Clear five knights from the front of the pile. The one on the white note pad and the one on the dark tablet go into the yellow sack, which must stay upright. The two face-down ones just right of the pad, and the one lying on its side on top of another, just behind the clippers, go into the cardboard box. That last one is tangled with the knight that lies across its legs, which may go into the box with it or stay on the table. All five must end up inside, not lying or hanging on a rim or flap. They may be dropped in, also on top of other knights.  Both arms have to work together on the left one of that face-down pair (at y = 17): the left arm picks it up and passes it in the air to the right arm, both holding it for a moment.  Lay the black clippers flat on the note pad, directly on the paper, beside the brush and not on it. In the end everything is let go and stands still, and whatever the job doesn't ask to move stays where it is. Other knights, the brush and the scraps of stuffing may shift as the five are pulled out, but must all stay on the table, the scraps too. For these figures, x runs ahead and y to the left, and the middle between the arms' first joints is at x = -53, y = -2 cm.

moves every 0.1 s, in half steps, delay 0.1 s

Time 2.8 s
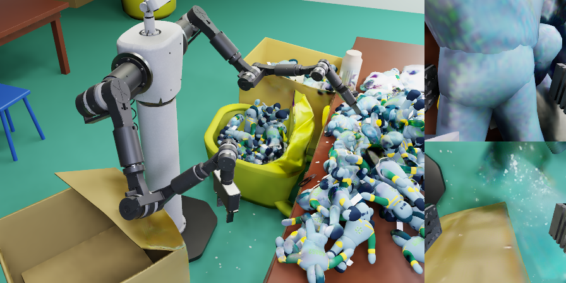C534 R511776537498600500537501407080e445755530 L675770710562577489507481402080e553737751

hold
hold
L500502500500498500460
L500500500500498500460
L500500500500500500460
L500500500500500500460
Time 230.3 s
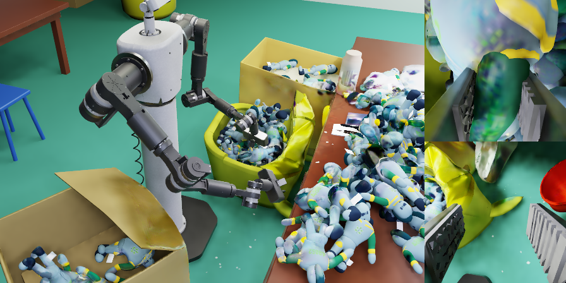C534 R577820627549559564536553423046e471743546 L563850751518590540420489559024e486785779

L504494501
L504494501498502501490
L502496499
L502496499
L502496499
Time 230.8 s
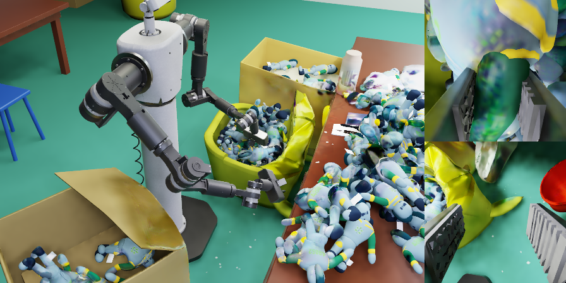C534 R577820627549559564536553423046e471743546 L563849751518590540421489560024e487785780

L503494501
L503494501499502503490
L504496499
L506494500
L504494499
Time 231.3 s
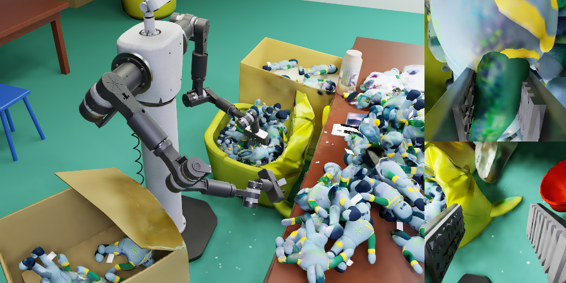C534 R577820627549559564536553423046e471743546 L564848751517590539422488561024e487785780

L502496499
L502496499
L504496499
L504494499498502501490
L502496499
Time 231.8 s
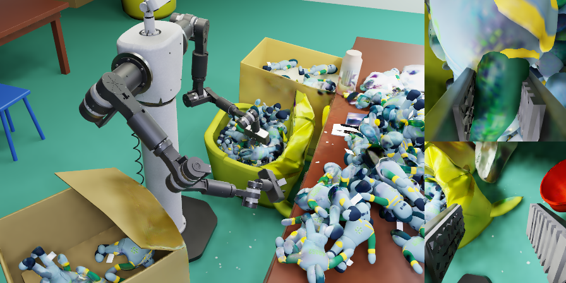C534 R577820627549559564536553423046e471743546 L564847751517591539422488562024e488785780

L503498501
L504498501500502500490
L504496501498504501490
L504496501498504501490
L504498501500504500490
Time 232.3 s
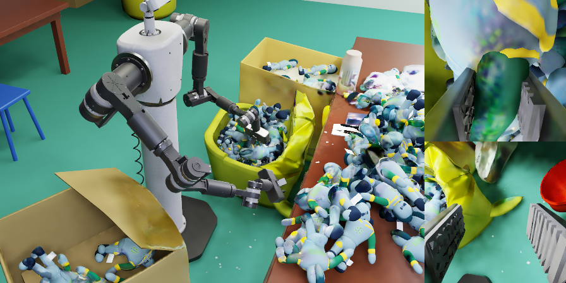C534 R577820627549559564536553423046e471743546 L565846751517591538423488563024e489784781

L505498502501504502490
L505498502
L506496500498502501490
L504496501498504501490
L505496502
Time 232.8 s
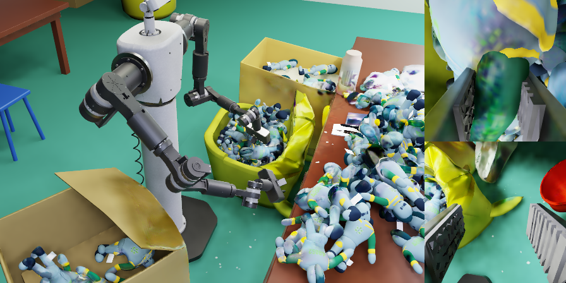C534 R577820627549559564536553423046e471743546 L566846752517591537426487566024e490784782

L504498501498504501490
L506498498
L505496502498504501490
L504496501
L505496502
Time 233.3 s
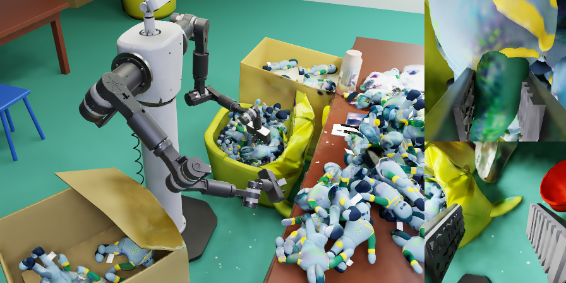C534 R577820627549559564536553423046e471743546 L567845752517592535428488568023e490784784

L504498501500504500490
L504498501
L504496501498504501490
L504498501
L507500502498502501490
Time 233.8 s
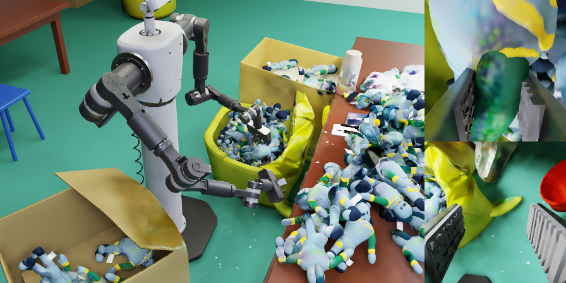C534 R577820627549559564536553423046e471743546 L568845752518592534430488570023e491784785

L506500500498504501490
L506500500
L504500501500504500490
L504500501
L505500502500504500490
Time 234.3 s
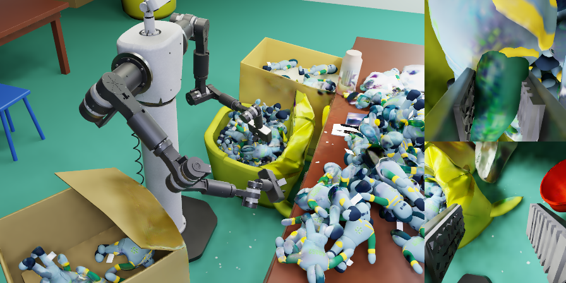C534 R577820627549559564536553423046e471743546 L569845752518593532432488572023e492783786

L504500501498506501490
L504500501
L505500502500504500490
L506500500
L506502500498504501490
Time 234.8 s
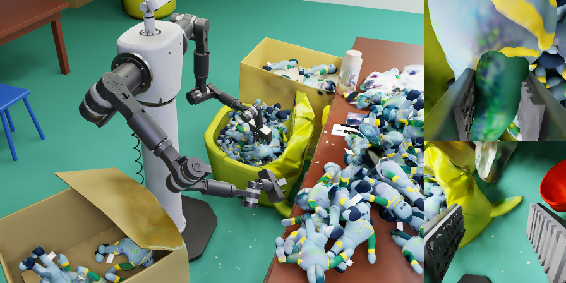C534 R577820627549559564536553423046e471743546 L571845752519593531435489575023e492783787

L506500500
L505500502500504500490
L504500501
L504500501498504501490
L506500500
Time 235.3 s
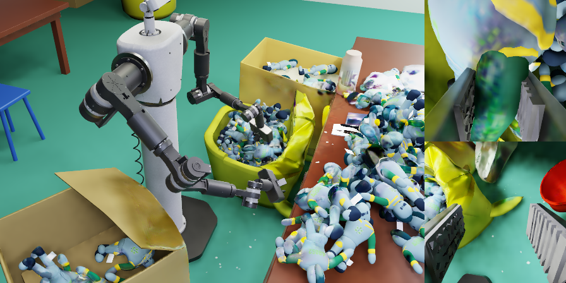C534 R577820627549559564536553423046e471743546 L572845752520594529438489578023e493783789

L505500502500504500490
L504500501
L504500501498504501490
L506500500
L505502502500504500490
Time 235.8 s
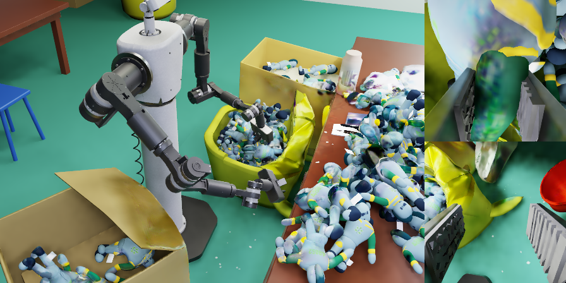C534 R577820627549559564536553423046e471743546 L573846752520594527440490579023e494782790

L506500500498504501490
L504500501498504501490
L504500501
L505500502500504500490
L506502500498506501490
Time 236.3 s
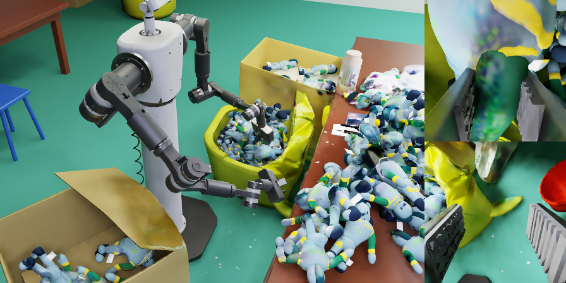C534 R577820627549559564536553423046e471743546 L574846753520594526443490582023e495782791

L506502500
L505500502500504500490
L504500501
L504500501498504501490
L506500500
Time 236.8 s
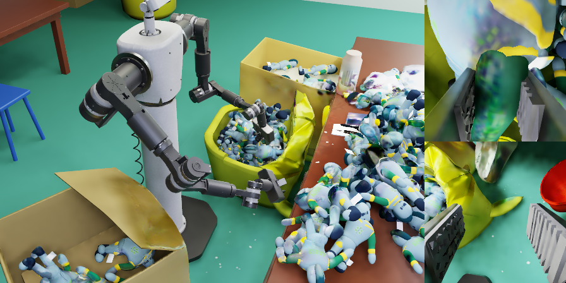C534 R577820627549559564536553423046e471743546 L576846752521595523447491584023e496781792

L505500502500504500490e497500499
L504500501
L504502501498504501490
L506502498
L503500501
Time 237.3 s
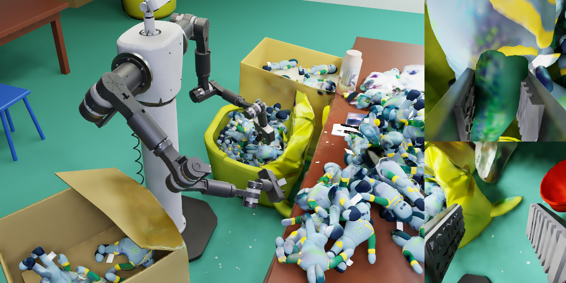C534 R577820627549559564536553423046e471743546 L577847752521595522449492586023e496781793

L503500501500502500490
L504500501498504501490
L504500501
L506500500500504500490
L506500500500506500490
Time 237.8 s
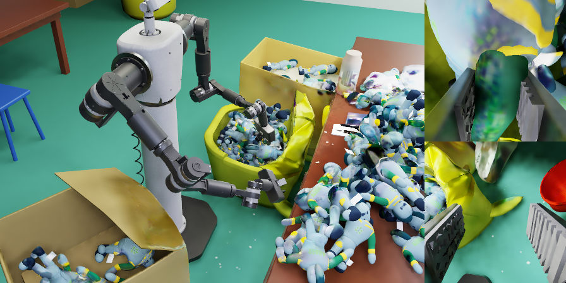C534 R577820627549559564536553423046e471743546 L578847753522595520452492587023e497781794

L505500502
L504500501498504501490
L504500501
L504500501498504501490
L506502500
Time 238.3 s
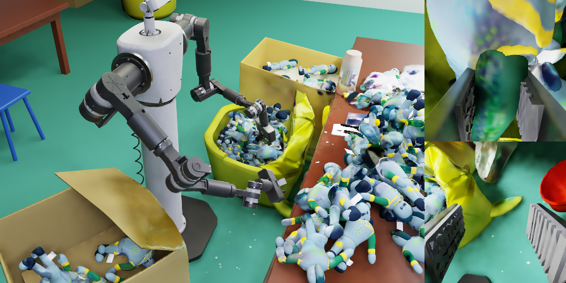C534 R577820627549559564536553423046e471743546 L579847753522596518455493589023e498780795

L507500502500504500490
L504500501
L504500501497504499490
L504502501
L505500502500504500490
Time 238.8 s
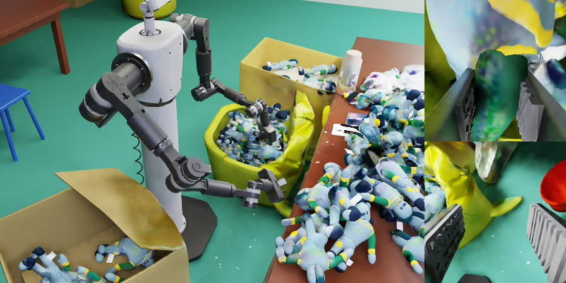C534 R577820627549559564536553423046e471743546 L580848753522596517458494590023e498780797

L504500501500506500490
L506500500
L506500500498504501490
L504500499
L504500501500504500490
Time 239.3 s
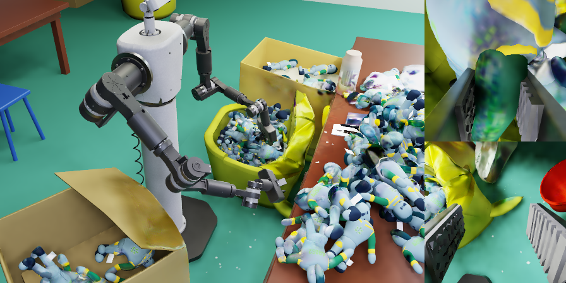C534 R577820627549559564536553423046e471743546 L581848753522596515461495592022e499779798

L506500500498504501490
L507500502498504501490
L507500502500504500490
L504500501500504500490
L504500501498504501490
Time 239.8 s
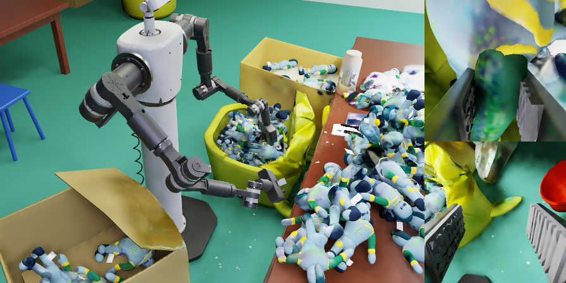C534 R577820627549559564536553423046e471743546 L583848753523597513464496593022e500779799

L506502500498504501490
L506500500500504500490
L506500500500506500490
L506500500
L505500502498504501490
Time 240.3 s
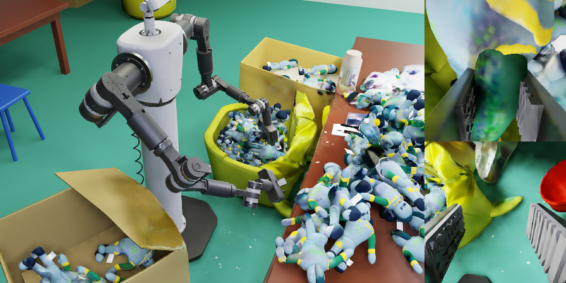C534 R577820627549559564536553423046e471743546 L584848753522597511468496595022e501778800

L506500500
L506500500500504500490
L506500498500506500490
L504500501
L505500502498504501490
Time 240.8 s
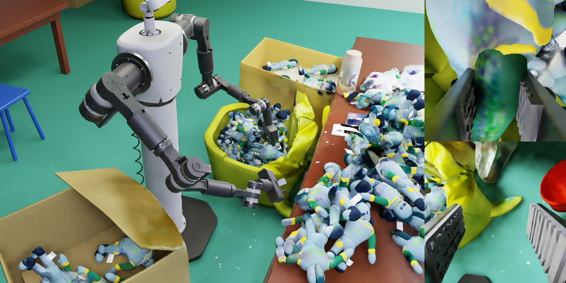C534 R577820627549559564536553423046e471743546 L585849753522597510471497596022e502777801

L506500500
L504500501
hold
hold
hold
L504510501494502500490
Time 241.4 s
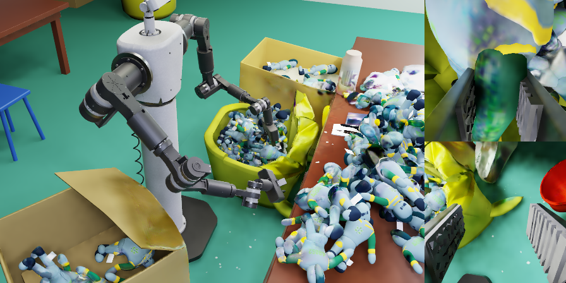C534 R577820627549559564536553423046e471743546 L586849753522597509473498596022e503777802

L505520502488502502490
L505522507489502504490
L505518507492500503490
L506516504492500501490
L503516503492500501490
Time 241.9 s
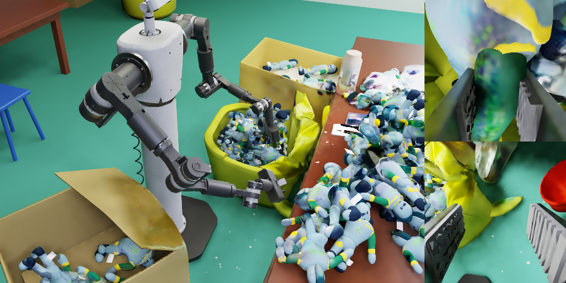C534 R577820627549559564536553423046e471743546 L588854753521598498474507596022e502776805

L502516506494500502490
L503514503492500503490
L503512503494500502490
L502510506496500501490
L501508504496502501490
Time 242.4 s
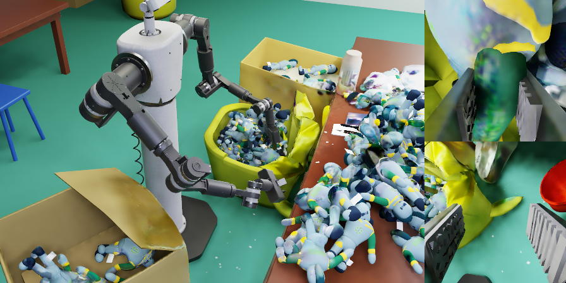C534 R577820627549559564536553423046e471743546 L588857754519598493474512596022e502776806

L503508501496500501490
L503508501496500499490
L503508501496500499490
L501506502496500501490
L501506502
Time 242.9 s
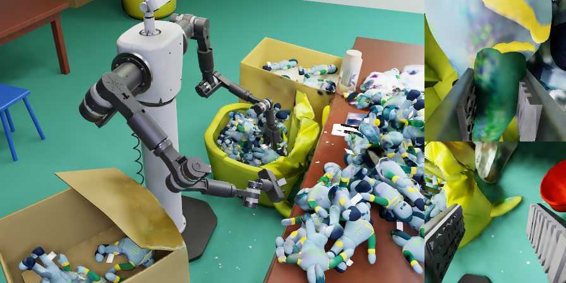C534 R577820627549559564536553423046e471743546 L589859754518598489474516595021e502775807

L501506504498500501490
L501504502e505494509
L501504502498500501490
L501504502
L503504501496500501490
